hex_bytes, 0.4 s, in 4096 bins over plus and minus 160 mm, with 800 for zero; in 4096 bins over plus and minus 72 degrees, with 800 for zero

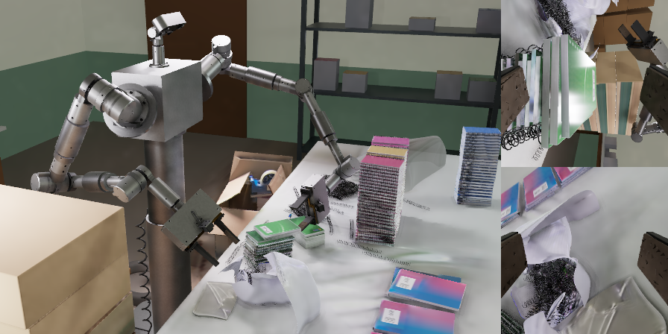R -69 722 1332, 73 63 -27, -60 40 -70, 78. L 157 793 1689, -57 21 -79, -20 -97 -11, 78. Camera 922, 0 34 94, 100 0 0

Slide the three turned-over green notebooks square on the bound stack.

8008008008008008000367D587F84E800800800000
